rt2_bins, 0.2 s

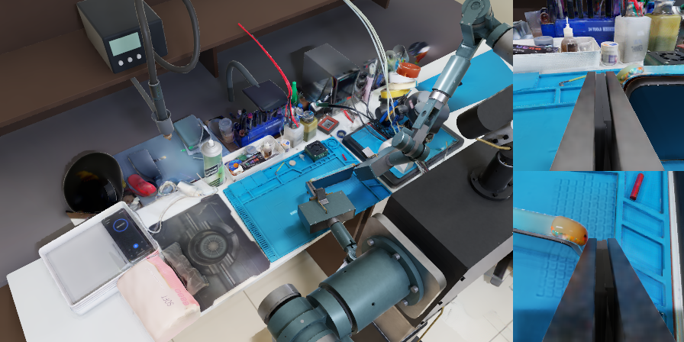R 403 -207 77, 59 2 -81, 6 -100 2, 0. L 436 -20 73, 97 -20 -11, -20 -98 1, 0. Camera -135 565 1146, 52 -35 -78, -55 -83 0

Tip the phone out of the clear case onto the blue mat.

0 128 128 129 124 103 127 255 129 128 127 124 102 129 255
